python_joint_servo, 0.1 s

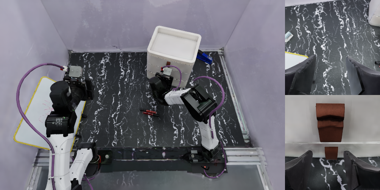R joints 39 121 64 26 55 26, 461 -106 54, 90 -33 -27, -34 -94 0, 54. L joints 1 42 63 -39 9 3, 251 286 323, 94 -14 -31, -14 -99 0, 54. Camera -178 32 975, 50 0 -87, -1 -100 -1
right.servo_j([0.678, 2.107, 1.122, 0.461, 0.962, 0.445])
right.gripper.move(0.054)
left.servo_j([0.024, 0.740, 1.097, -0.681, 0.156, 0.050])
left.gripper.move(0.054)

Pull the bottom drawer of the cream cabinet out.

right.servo_j([0.682, 2.109, 1.113, 0.436, 0.961, 0.451])
